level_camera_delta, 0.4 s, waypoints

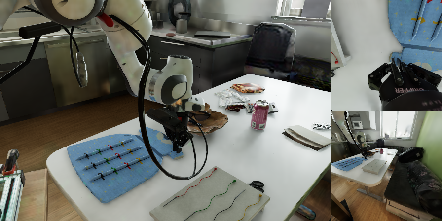R 42 539 785, -1 100 0, -67 0 74, 16. Camera 572, 0 44 90, 100 0 0

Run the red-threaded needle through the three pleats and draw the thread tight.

R494407434500500500504
